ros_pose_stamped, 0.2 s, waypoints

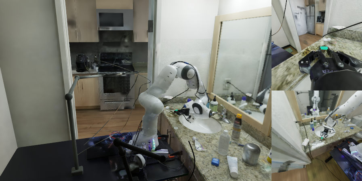R 389 326 30, -45 86 -24, 88 47 1, 30. Camera -408 -1120 744, 25 92 -30, 97 -26 0
pose: {position: {x: 0.3892, y: 0.3258, z: 0.0304}, orientation: {x: -0.405, y: -0.677, z: -0.321, w: 0.525}}
gripper: {position: 0.0299}

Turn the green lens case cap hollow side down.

pose: {position: {x: 0.3840, y: 0.3292, z: 0.0257}, orientation: {x: -0.419, y: -0.648, z: -0.344, w: 0.534}}
gripper: {position: 0.0003}
